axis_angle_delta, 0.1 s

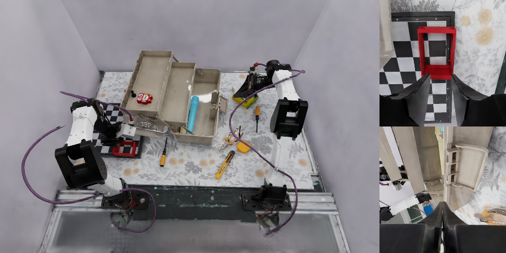R 457 -195 164, 15 87 -47, -7 -47 -88, 0. L 226 342 116, -3 -39 -92, -100 4 1, 33. Camera -190 -3 947, 52 3 -86, 1 -100 -2

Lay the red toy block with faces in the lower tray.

right position: -0.1 0.4 0.8; rotation: 0.94 -0.18 0.30 3.8
left position: -1.3 -0.5 -0.8; rotation: -0.40 0.91 -0.14 4.9; gripper: 3.2
